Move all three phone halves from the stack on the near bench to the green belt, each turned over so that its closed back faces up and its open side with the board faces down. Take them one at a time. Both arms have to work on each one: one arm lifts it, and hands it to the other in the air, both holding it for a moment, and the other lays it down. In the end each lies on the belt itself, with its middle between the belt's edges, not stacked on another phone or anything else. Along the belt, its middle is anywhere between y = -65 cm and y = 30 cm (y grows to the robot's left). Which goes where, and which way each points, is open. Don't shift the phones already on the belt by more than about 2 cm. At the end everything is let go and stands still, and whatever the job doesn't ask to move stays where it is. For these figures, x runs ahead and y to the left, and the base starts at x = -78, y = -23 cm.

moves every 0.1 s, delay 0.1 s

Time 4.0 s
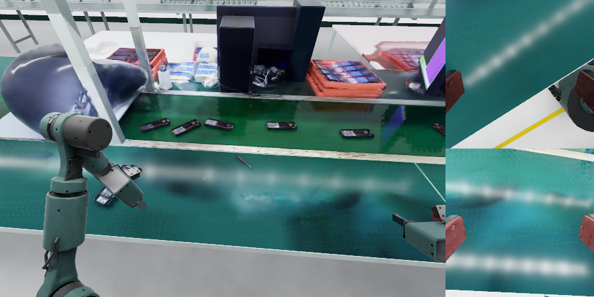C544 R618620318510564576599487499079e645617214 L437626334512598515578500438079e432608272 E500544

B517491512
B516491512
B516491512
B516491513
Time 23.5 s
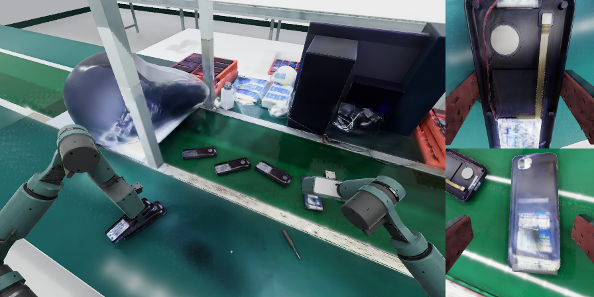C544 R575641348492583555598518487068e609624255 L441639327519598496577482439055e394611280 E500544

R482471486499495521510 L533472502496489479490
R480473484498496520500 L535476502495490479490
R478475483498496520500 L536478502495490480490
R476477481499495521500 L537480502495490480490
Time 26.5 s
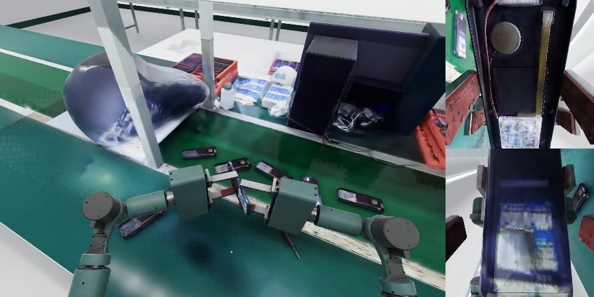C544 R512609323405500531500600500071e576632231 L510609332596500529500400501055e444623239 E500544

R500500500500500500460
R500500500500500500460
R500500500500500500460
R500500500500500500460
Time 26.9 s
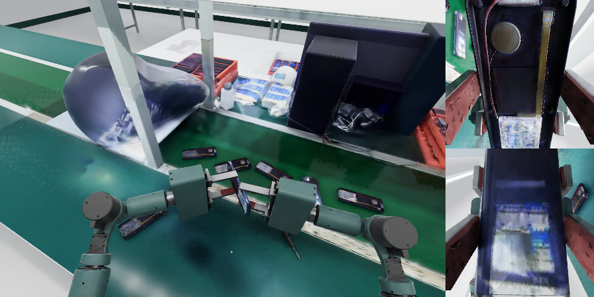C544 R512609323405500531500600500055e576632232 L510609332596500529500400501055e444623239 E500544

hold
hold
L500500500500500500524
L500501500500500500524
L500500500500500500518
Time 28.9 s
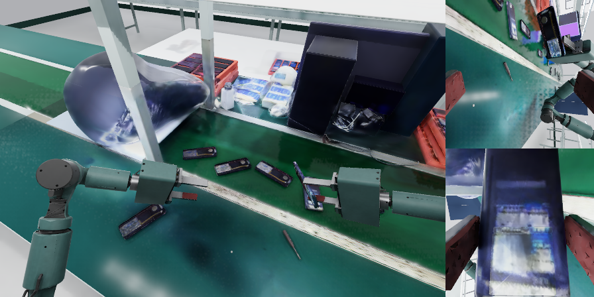C544 R560617332424544548542590485055e605632242 L486616330591539509540410482078e422624259 E500544

R561511511497509481490 L470512502506509518500
R560511511497509481490 L470512502506509518500
R560512511497509481490 L471512502506509518500
R561512510497509481490 L471513503506509519500
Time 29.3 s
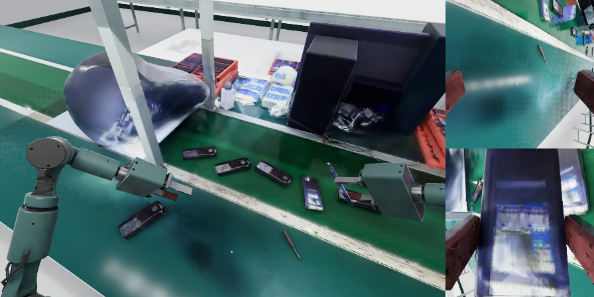C544 R586621336446565554563574475055e620627246 L474621331579561502559426467078e411619269 E500544

R560512510496509481490 L470514503506509519500
R560513510496509481490 L470514503506509518500
R560514510497509481490 L471515503506509518500
R560515509497509481490 L472516503506509519500
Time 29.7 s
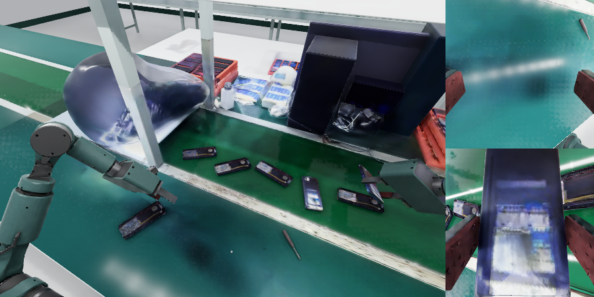C544 R611627340474579555576552461055e630622248 L462627332559580499570448452078e403614276 E500544

R560516509496509482490 L472516503506509519500
R559518509496509482490 L472517504506510518500
R558520509497509481490 L473519504506509518500
R551522508497509481490 L477519503506509518500
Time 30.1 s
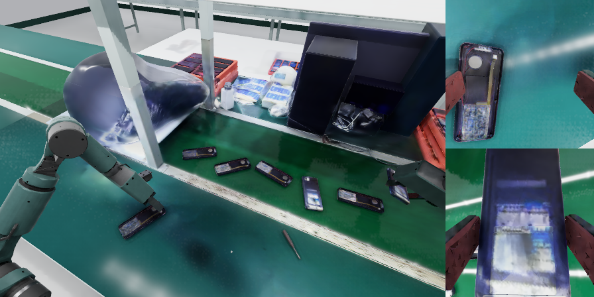C544 R636634343504585552581527448055e637618248 L450635333535594500573473437078e397610280 E500544

R545523506496509481490 L480518502506509519500
R530522504497507484490 L487515502505507516500
R517520502498506487490 L493512502504507513500
R507512501498503493490 L497507501502504507500
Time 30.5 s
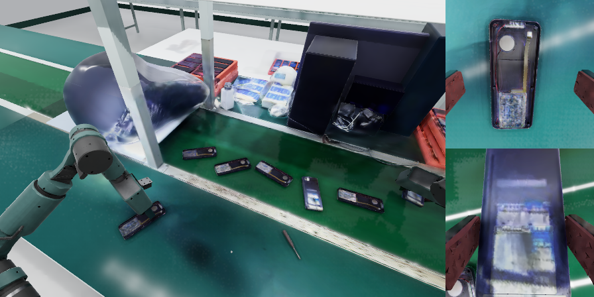C544 R653643345532583546578504438055e638617248 L444642334512599506569496427078e395609282 E500544

R501504501
R500500500
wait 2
R500509500 L499511500498500503500
R499518500 L499522500495500505500
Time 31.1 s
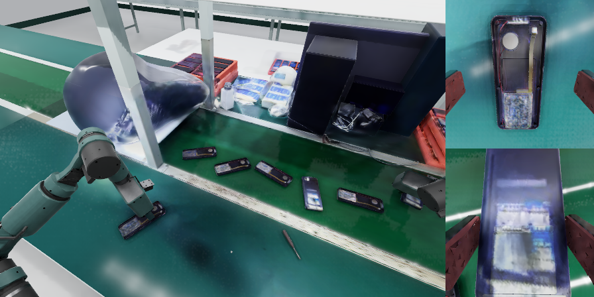C544 R654646346536582544577500437055e637617248 L443644334507600506567500426078e395608282 E500544

R500519499 L499523500495500505500
R500515500 L500521500496500504500
R500511500 L500516500498500502500
R500508500 L501512500
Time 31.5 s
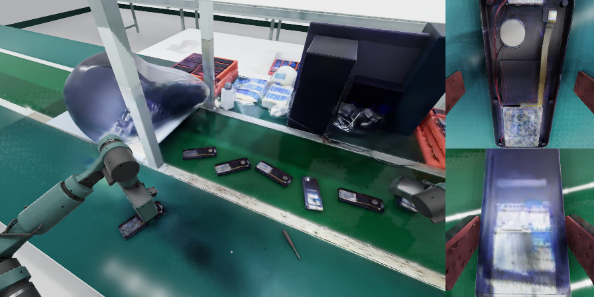C544 R654652346536582544577500437055e637618246 L442653334500600500568500426078e397608283 E500544

R500504500501501500514 L500506500500500500460
R500502499500501500514 L500502500500500500460
R500500499500500500510 L500500500500500500460
L500500500500500500460
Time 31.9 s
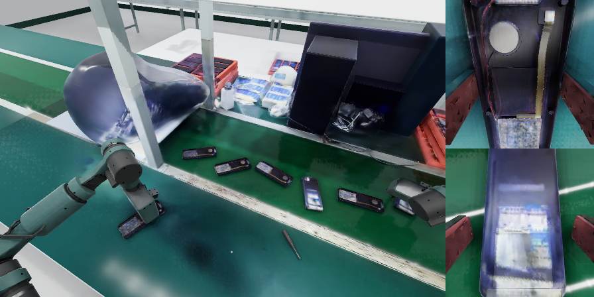C544 R654654346537582544577500436069e636619245 L442655334500600500568500426055e397608282 E500544

L500500500500500500460
L500500500500500500460
R498490500 L501494500
R496480499 L501488500
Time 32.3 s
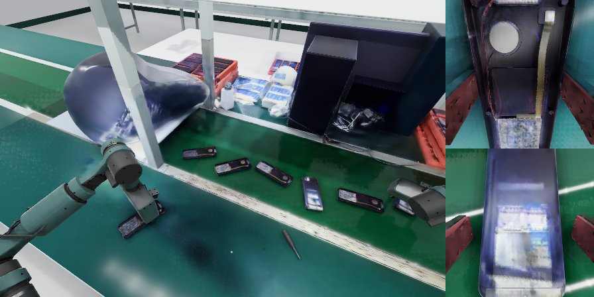C544 R654653345537582544577500436069e637619245 L442655334500600500567500426055e397608282 E500544

R485471497501497505500 L504481500498497495490e507499501
R475465494502495511500 L507475500497494489490e507500500
R463464491503493515500 L513472499496492485490
R454466489504491518500e490505504 L517471499496491482490
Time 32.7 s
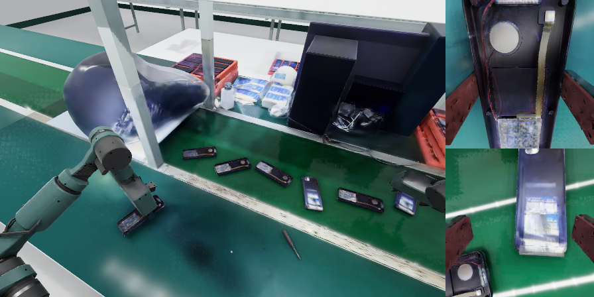C544 R645641343525585547580510440069e636618247 L444646334511599497571490431055e399608282 E500544

R449471488504491519509e486508503 L521472499496490481490
R446475487504491519509 L523473498495490481490
R444478486504491519500 L526475498495490481490
R445481486503491518500 L527478498495490482490
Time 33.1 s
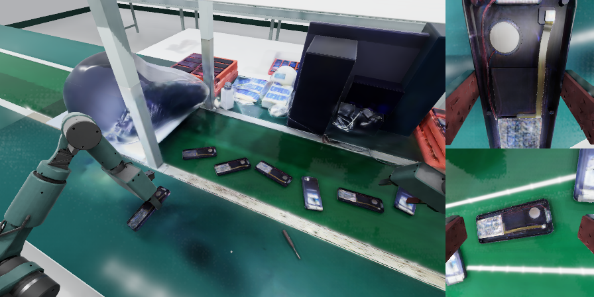C544 R624629339495584554581536453078e632621248 L453634334538592494575465444055e403609281 E500544

R443482486503491518500 L529479498495490481490
R443483487504491519500 L530480498495490481490
R443485486504491519500 L531482498495490481490
R442486486503491519500 L532483499495490481490
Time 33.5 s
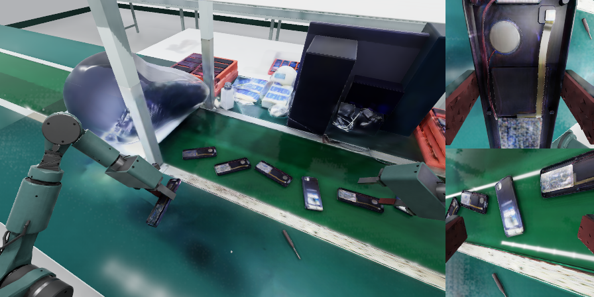C544 R600622333465575556573559466078e623625248 L465625333563578495570441459055e409612278 E500544

R443487486503491519500 L532485498495490482490
R442488486504491519500 L532485498495490481490
R442489486504491519500 L532486498495490481490
R441489486503491519500 L533486498495490481490
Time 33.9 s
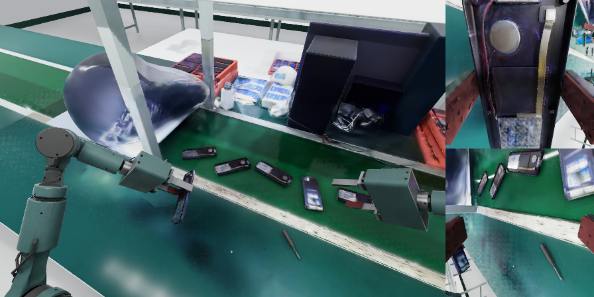C544 R575616328438558553557579479078e611630244 L479619333582557502556421473055e418617270 E500544

R441489486503491519500 L533487499495490481490
R441490487503491519500 L533489499495490481490
R441491488503491519500 L534490499494490481490
R441492488503491519500 L534490499494490481490
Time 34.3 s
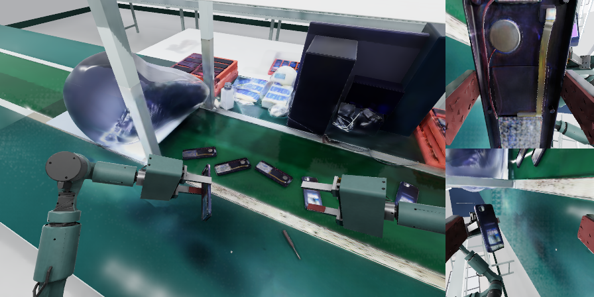C544 R550612323418535546535593490078e596634236 L493613332594533511534407487055e430621258 E500544

R446493490503491519500 L530491500495490481490
R451494492503491519500 L528493500495490482490
R463495496502493517500 L521496501495491484490
R473497499502494514500 L515498501496493486490
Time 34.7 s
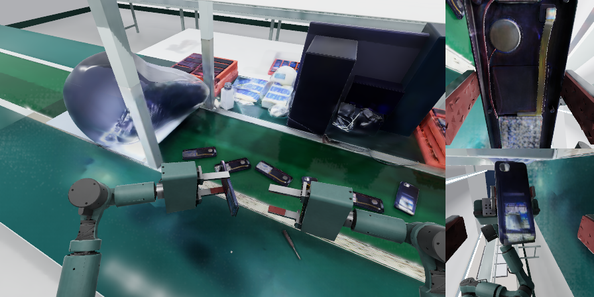C544 R528609319407509535509600499078e583634230 L505609333597508524509400497055e442622245 E500544

R487499501501497507500e499500500 L508499500497496493490
R497499500e505501500 L502499499
L500500500
hold
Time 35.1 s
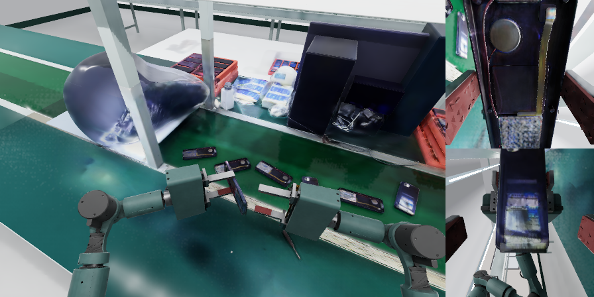C544 R522609319405500531500600500078e580634229 L508609333596501529500400501055e447621240 E500544

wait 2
R491500503
R482501507
R477501508499500500500
R474501508
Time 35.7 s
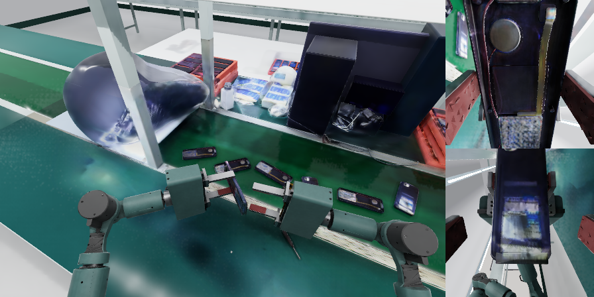C544 R518609321405500532500600500078e579633230 L508609333596501529500400501055e447621240 E500544

R481500506
R488500504e502499504
R495500502500500500460e505500503
R500501500500500500460
